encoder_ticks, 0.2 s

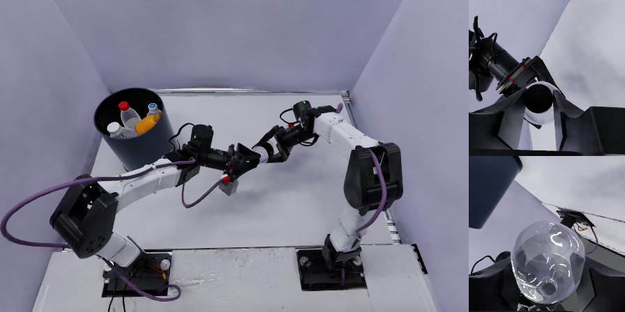R joints 11 106 81 -54 -50 59, 315 -91 172, -3 78 -63, -69 -47 -54, 50. L joints -40 91 55 13 57 80, 258 -67 219, -15 -97 -20, -45 25 -86, 29. Camera -110 9 856, 52 -2 -85, -2 -100 1
2173,3253,2964,1431,1482,2720,50,1591,3084,2675,2202,2700,2960,29

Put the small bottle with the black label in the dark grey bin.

2173,3253,2964,1431,1482,2720,87,1591,3084,2675,2202,2700,2960,0
